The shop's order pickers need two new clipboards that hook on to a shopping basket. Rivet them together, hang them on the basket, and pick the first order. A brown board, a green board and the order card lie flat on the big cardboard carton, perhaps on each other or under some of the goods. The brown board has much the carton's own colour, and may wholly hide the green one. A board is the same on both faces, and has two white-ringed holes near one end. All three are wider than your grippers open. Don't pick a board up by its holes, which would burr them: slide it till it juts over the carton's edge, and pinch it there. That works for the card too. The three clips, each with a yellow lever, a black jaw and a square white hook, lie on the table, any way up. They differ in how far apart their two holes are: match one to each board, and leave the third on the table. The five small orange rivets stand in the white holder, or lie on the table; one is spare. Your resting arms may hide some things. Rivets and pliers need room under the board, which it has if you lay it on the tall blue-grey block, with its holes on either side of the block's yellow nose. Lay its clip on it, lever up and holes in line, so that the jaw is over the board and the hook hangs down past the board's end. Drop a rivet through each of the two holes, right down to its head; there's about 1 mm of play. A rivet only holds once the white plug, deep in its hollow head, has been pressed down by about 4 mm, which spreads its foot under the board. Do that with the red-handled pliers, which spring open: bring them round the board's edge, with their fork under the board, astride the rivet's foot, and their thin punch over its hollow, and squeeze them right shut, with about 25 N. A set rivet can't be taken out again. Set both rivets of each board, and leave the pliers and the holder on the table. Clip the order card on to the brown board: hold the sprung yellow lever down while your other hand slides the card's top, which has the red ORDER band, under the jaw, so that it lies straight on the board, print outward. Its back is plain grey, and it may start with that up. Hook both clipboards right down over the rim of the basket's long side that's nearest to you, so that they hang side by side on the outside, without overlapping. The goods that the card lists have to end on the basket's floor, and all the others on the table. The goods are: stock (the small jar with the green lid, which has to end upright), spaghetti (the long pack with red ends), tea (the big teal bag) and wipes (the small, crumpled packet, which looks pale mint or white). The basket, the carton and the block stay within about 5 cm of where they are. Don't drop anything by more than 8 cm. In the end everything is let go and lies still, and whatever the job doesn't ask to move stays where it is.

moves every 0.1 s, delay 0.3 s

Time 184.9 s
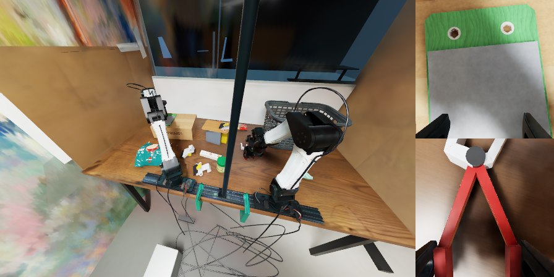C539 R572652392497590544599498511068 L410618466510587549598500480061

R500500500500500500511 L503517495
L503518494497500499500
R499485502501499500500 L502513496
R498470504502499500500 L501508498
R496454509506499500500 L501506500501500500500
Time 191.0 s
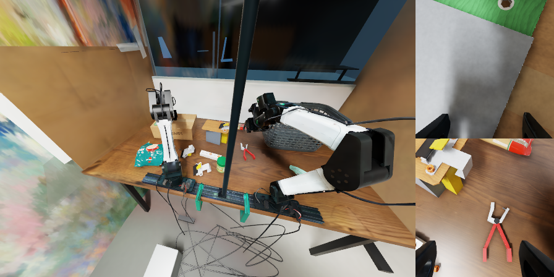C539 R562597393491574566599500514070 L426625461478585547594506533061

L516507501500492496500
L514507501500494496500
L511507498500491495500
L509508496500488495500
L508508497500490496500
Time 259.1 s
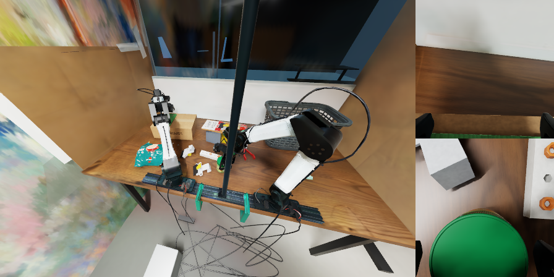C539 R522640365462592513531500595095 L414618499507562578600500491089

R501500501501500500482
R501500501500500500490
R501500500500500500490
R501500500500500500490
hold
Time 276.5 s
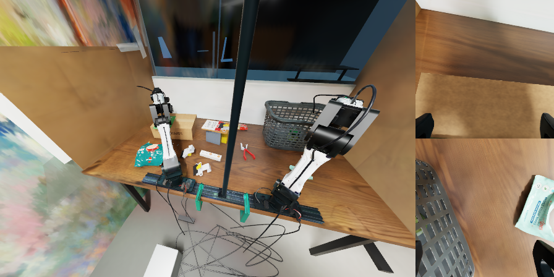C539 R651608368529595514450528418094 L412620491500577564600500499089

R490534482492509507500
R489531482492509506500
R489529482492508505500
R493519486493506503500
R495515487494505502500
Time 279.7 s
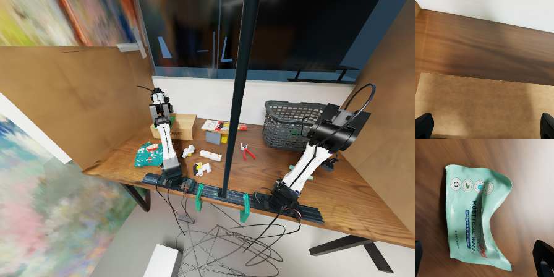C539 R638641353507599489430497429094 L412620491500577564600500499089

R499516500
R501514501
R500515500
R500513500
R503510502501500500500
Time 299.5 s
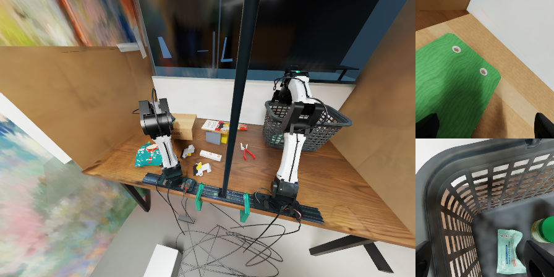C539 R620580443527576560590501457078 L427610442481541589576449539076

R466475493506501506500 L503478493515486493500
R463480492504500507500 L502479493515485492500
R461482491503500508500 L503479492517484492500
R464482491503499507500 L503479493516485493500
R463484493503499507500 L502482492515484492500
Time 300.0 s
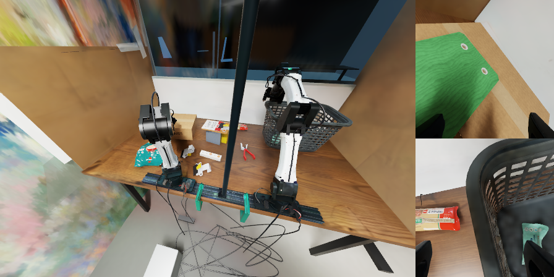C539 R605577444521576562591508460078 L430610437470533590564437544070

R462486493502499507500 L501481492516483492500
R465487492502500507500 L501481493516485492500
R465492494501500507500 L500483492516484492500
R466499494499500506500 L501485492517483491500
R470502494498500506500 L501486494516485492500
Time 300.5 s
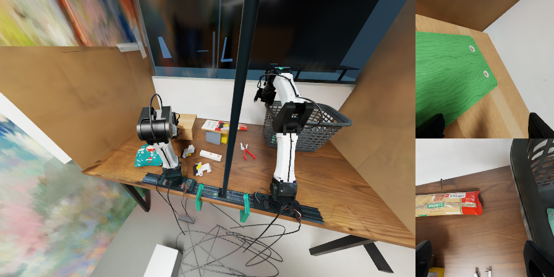C539 R589579443512579560592514463078 L432611433458525587549425545070

R468508494496500505500 L500492493514484491500
R467515494494500505500 L501496492514483491500
R470517496494500504500 L502495493514484491500
R469522496493500504500 L501497493514484491500
R468525495492500504500 L501498493515483490500
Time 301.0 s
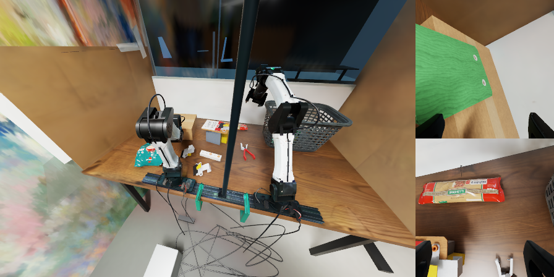C539 R575580441504582558592519466078 L433610429446518582533415540070

R471523494492500504500 L502499495513484491500
R470527492491500503500 L502501495514484491500
R469529492491500503500 L502501496516483490500
R471526492491500502500 L502501498515485491500
R470527491491501502500 L502501499516484491500
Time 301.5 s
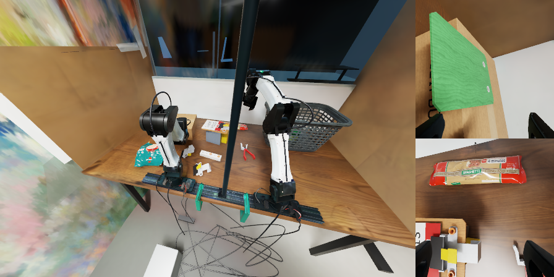C539 R561587440498586552592522468078 L434614426434515574517408535070

R470527490491501502500 L503499502518483490500
R473520491494501502500 L505497504518485491500
R472523488492501501518 L506495506520485490500
R471527487491501500518 L506497506520484490500
R471527486491501500509 L507497507520485490500
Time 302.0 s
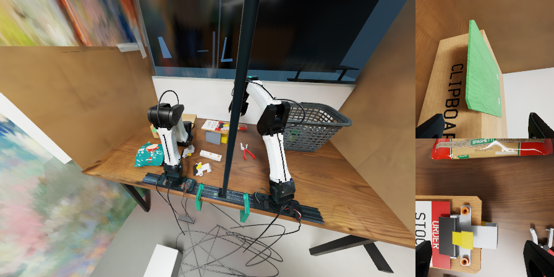C539 R548596436494590542592521468078 L434621423423516562503404528070

R472526487492501500500 L506491508519489493500
R477524487493501499500 L506485508517493495500
R482525488493502499500 L506485509513496498500
R486525489494502499500 L507485511510497499500
R490520493495502499500 L508485512509498500500
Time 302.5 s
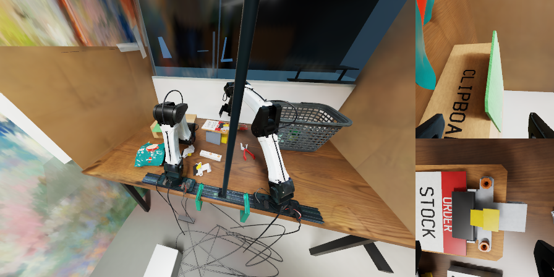C539 R535604432492594534593519469096 L434626422416517551490402517070

R495516495497502499500 L508486512508499500500
R498513498 L506489509505499500500
R500514498 L503494504
R501508498 L502497502
R501504498
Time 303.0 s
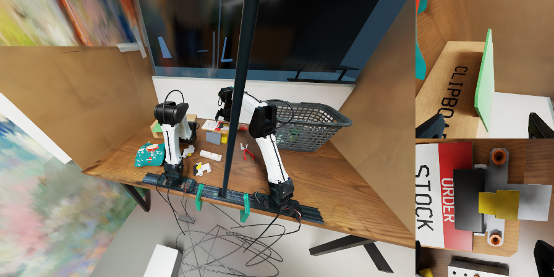C539 R529612428492596528593517468096 L435623423415514550488401508070

R500501497
R500498497
R500492498
R501487498
R501485499503501501500
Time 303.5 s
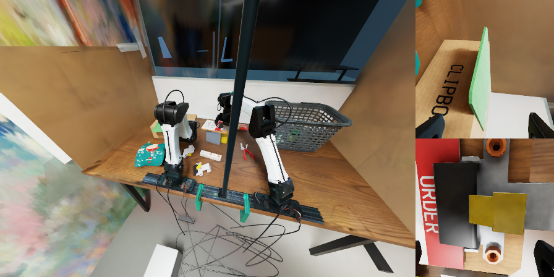C539 R529620428494597525593515467096 L436622424414513550489401506070

R501485499503501501500
R501484499503501501500
R501484499503501501500
R501486499
R501491499
R501497499
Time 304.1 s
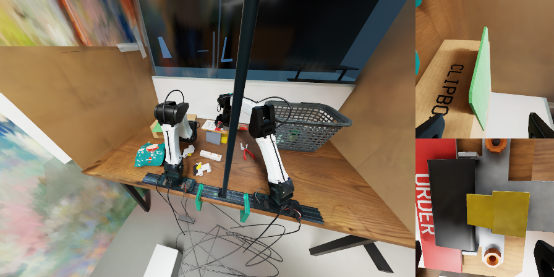C539 R529621428494597525593515467096 L436622424414513550489401507070

R501502499
R501503499
R501503499
R501503499
R501503500
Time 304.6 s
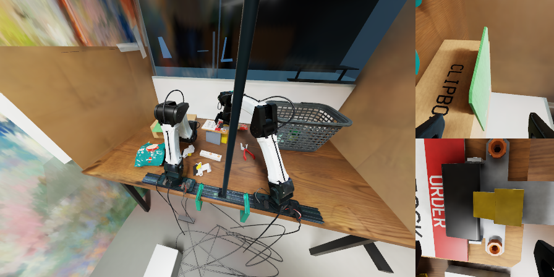C539 R529617428492596528593517467096 L436622424414513550489401507070

R501502500
R501502500
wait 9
R500506501499500499500
R500510501
R500513501498500499500
R500514501497500499500
R500515502497500499500
R500517502497500498500
R500514502
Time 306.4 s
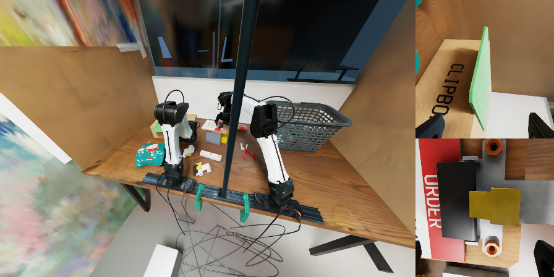C539 R529618428494596527593516466096 L436622424414513550489401507070

R500511503
R500511503
R500510503
R500510502
R500511502
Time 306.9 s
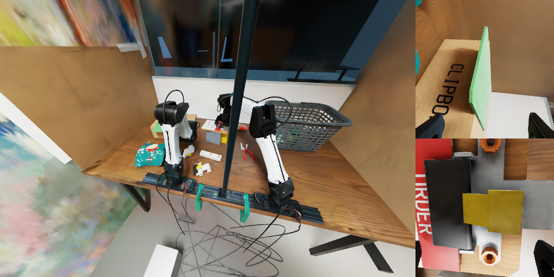C539 R529621428495597525593514466096 L436622424414513550489401507070

R500510502
R500510502
R500510502
R500508502
R500504501
hold
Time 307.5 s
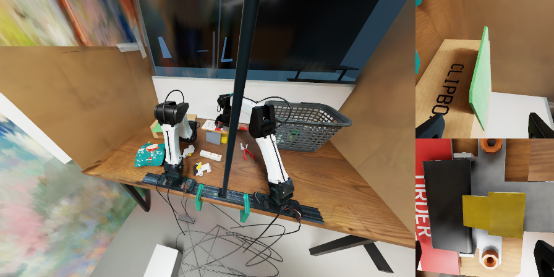C539 R529622428495597525593514466096 L436622424414513550489401507070

hold
R500502500
R501504499499501499500
R501504499
R501503500
R501503499
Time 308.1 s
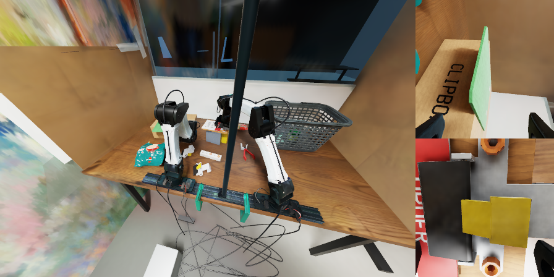C539 R529623429495597525593513466096 L436622424414513550489401507070

R501503500
R501503500
R501503500
R501503500
R500503500
R500502500
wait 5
R501501500499500500470
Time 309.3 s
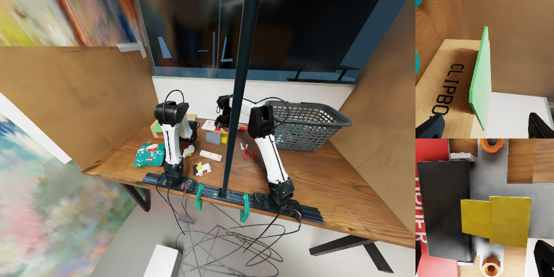C539 R529624429496597524593513465096 L436622424414513550489401507070

R501501500499500500470
R502502500499500500485
R501504499499499500490
R501504499499499500490
R501504499499499500490
R501504499
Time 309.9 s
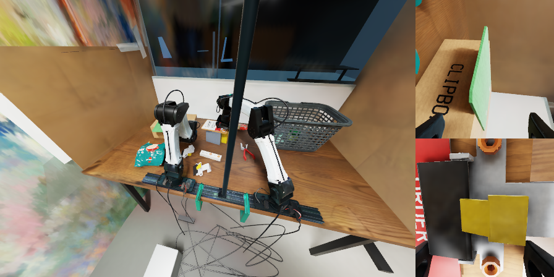C539 R529623429496597525593513464077 L436622424414513550489401507070

R501504499
R501504499
R501504499
R501503499
R501503498
R500503499
R500503498
R501489498502499501490
R501474498505499503490
R508461491509497501490
R515449485512494499490
R524444477513491494490
R529442477516489491490
R529443480517490492490
R530443480518489491490
R532443480518489491490
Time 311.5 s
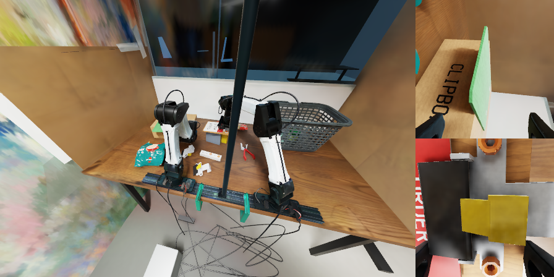C539 R534621422499597526595509471077 L436622424414513550489401507070

R531445481518490491490
R532446482518490491490
R534448481518490490490
R531452483517491491490
R532453483518490490490
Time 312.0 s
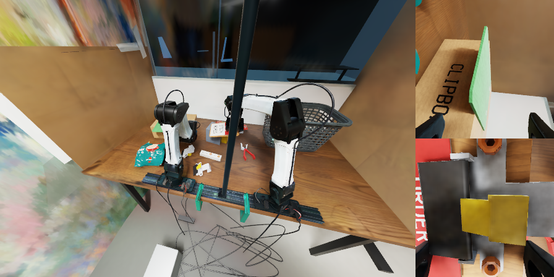C539 R545614411508593535599496487077 L436622424414513550489401507070

R533454481518489489490
R529457484516491491490
R530456484517490490490
R532457482518489488490
R527461484515492490490
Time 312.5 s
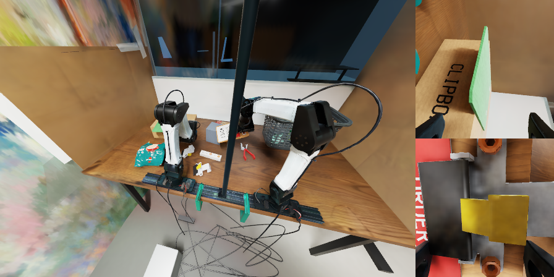C539 R556609401516587546598481501077 L436622424414513550489401507070

R529459484516491489490
R531460484517489488490
R526464486515492491490
R526462487516490489490
R529464487517488487490
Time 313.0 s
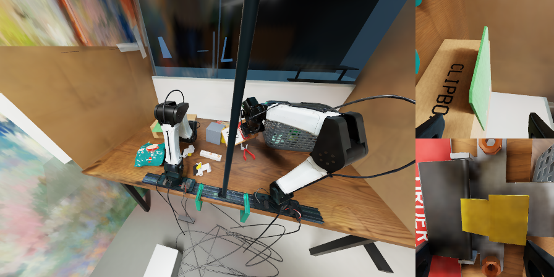C539 R566604394521579557593466513077 L436622424414513550489401507070

R536465481517487484490
R536462482517485483490
R533464484516483482490
R530467486516481482490
R527469488515479482490
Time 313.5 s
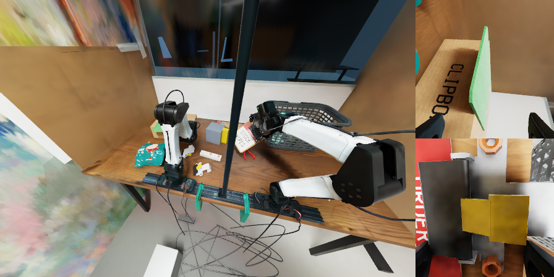C539 R579600387526567570583447520077 L436622424414513550489401507070

R525470491515477481490
R522470495515476480490
R518470497515474480490
R516471498515472479490
R514470500516471479490
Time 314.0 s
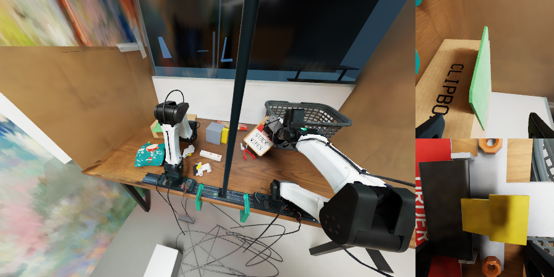C539 R598596382530551581565427522076 L436622424414513550489401507070

R513472501516470478490
R513473503516469478490
R514478503515470478490
R512477503515471478490
R500477501512476483490
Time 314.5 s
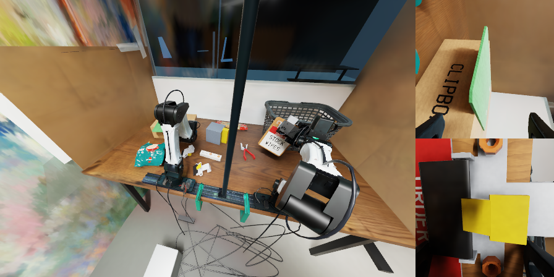C539 R617593380524534591541411522076 L436622424414513550489401507070

R498475501512478484490
R500471502512480484490
R505472502511483485490
R505468502511485486490
R502460502511488486490
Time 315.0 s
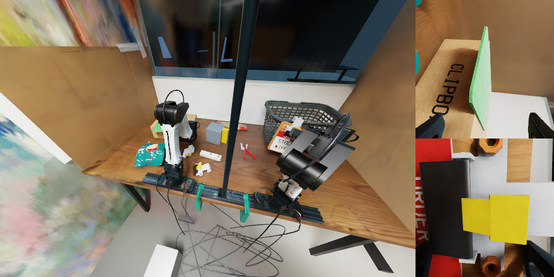C539 R628597382509523597520404521076 L436622424414513550489401507070

R498461505510490488490
R496463507509492489490
R497465509508493491490
R498466509508494492490
R497465511508494492490
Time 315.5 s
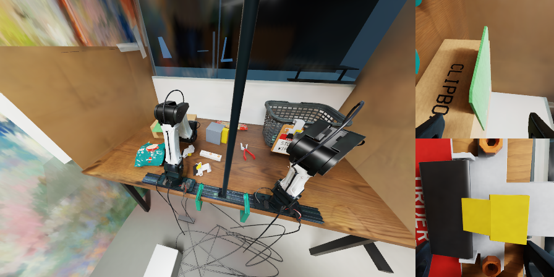C539 R632599382501519598511402518076 L436622424414513550489401507070

R496466512508494493490
R496465510507495494490
R496465507507495494490
R497463505507496494490
R497464504507496494490
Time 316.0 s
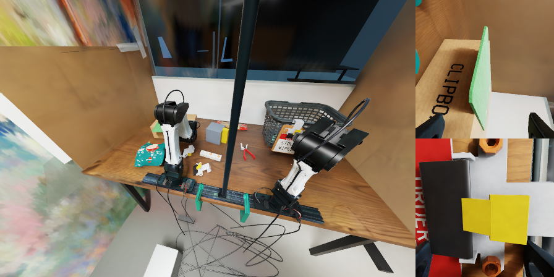C539 R633600385499517599508402517076 L436622424414513550489401507070

R496463504507496494490
R496463504506496494490
R495468503506496495490
R494478501504497496490
R495490500502498499490
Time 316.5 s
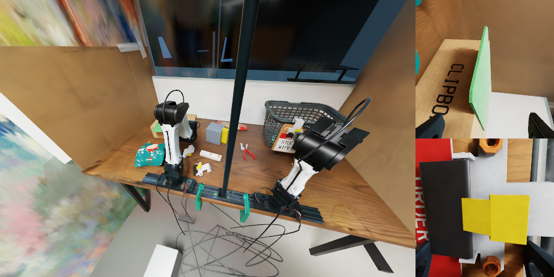C539 R633598386499516599507401516076 L436622424414513550489401507070

R497496500
R499498500
hold
hold
hold
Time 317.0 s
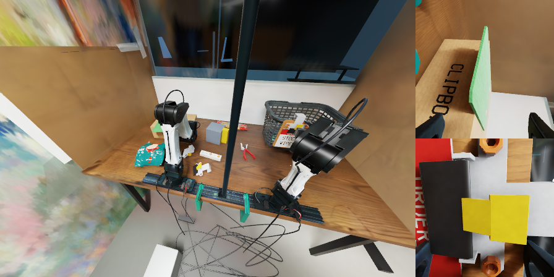C539 R632591386496512599503401512076 L436622424414513550489401507070

hold
R503500505501499500490
R504500510
R505507510
R505516508
R505521504
R504523502498501503490
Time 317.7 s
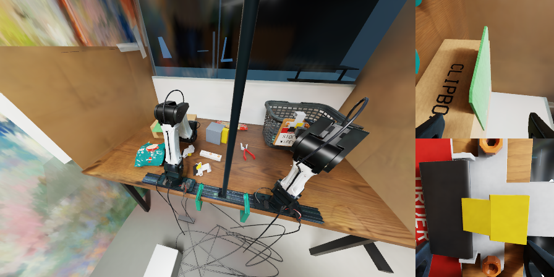C539 R632589388495509599501400510076 L436622424414513550489401507070

R503524500498501504490
R501524499497501504490
R499526498497501505490
R499528497497501505490
R499530497496501506490
